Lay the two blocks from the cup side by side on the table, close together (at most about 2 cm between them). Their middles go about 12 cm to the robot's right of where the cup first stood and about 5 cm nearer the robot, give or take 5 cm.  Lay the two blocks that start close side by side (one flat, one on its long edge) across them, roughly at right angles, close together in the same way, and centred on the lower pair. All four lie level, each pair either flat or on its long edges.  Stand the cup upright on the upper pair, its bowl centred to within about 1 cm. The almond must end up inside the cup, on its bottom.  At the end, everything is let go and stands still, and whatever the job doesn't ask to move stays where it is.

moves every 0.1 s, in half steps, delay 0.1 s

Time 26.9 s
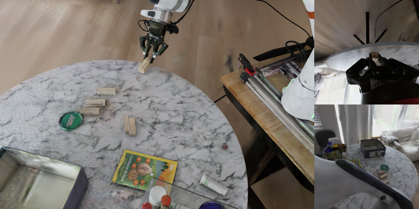C551 R487710478471576442587496451028e579584458

R481514506491500514490
R481508508491500514490
R481502506493498514490
R479496507493498514490
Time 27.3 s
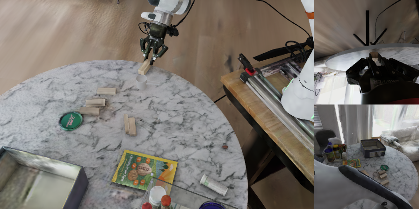C551 R487712478470574440587496451028e578586460

R479494507495498513490
R479492507495500513490
R481494506495500513490
R485496505496500509490
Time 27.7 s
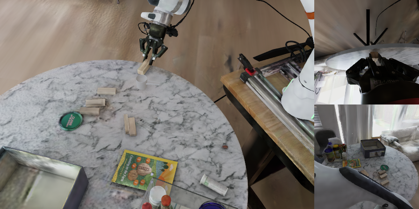C551 R486712479468573440587497451028e578587460

R491500504497498507490
R495500503
hold
hold
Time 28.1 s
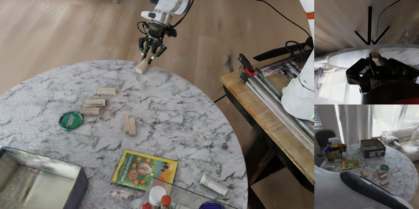C551 R484712480466571438588500452028e578588462

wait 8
R502506500
R502512500
R502518500
R500524500
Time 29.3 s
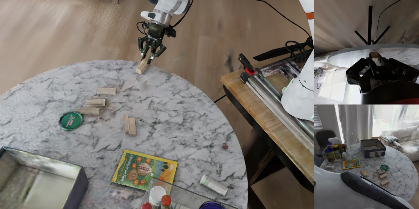C551 R484712479466571438588500452028e578589462

R500522500
R498516500
R497512503
R495508503
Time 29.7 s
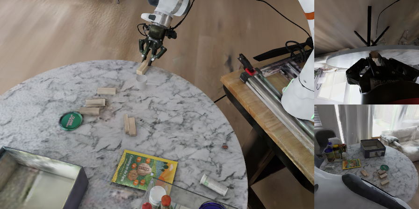C551 R485714479467571438588499452028e578589462

R493506504502502502522
R493506504502502502522
R493506504502502502522
R495506503502500502516
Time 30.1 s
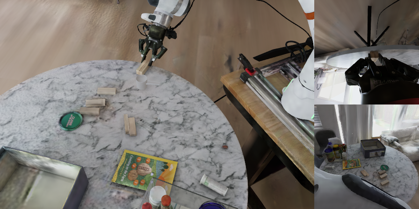C551 R485714479466571438588499452038e578590462

R500492508502500500507
R506476511
R511458512502502498538
R517442513503504495538
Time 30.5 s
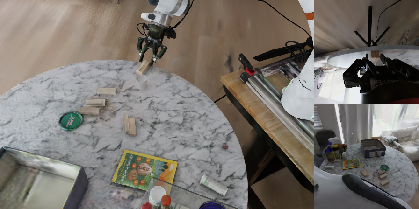C551 R484713480466571438588500452051e578589462

R519424494506512489536
R519410473508518482527
R522416440511524477518
R523426417515526472510
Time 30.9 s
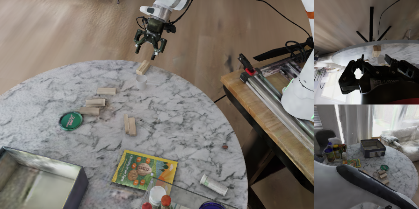C551 R482706481464573441585500448082e579585459

R526444400515528472500
R529458396515528472500
R533472397515530472500
R534478401515530472500
